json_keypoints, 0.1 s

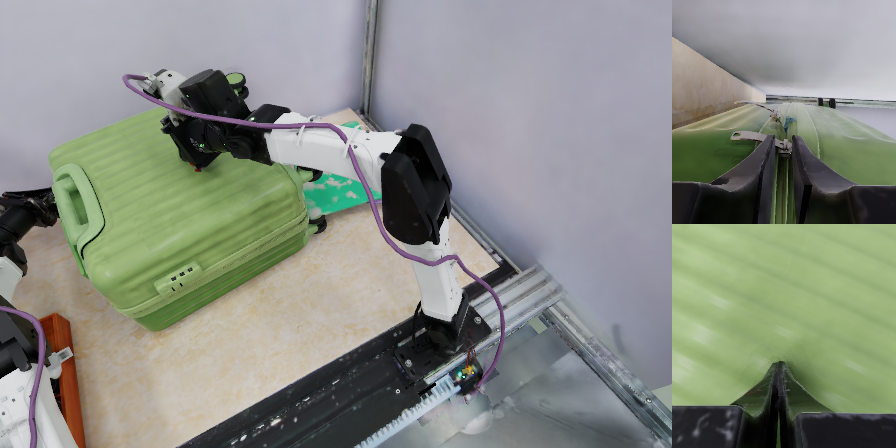R 495 3 270, 77 50 -41, 55 -84 0, 0. L 696 276 123, 75 -66 -6, 6 -2 100, 12. Camera -114 3 753, 52 -29 -80, -49 -87 0
{"right": {"points": [403.5, -57.2, 318.9, 489.9, 11.0, 270.1, 500.9, -5.7, 270.2]}, "left": {"points": [605.6, 354.6, 129.7, 697.0, 275.7, 138.3, 695.0, 276.2, 106.7]}}

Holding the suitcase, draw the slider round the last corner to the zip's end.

{"right": {"points": [401.9, -58.2, 309.1, 485.4, 9.3, 254.6, 496.5, -7.4, 254.6]}, "left": {"points": [611.2, 347.6, 132.6, 702.9, 269.4, 136.8, 701.4, 270.1, 112.6]}}
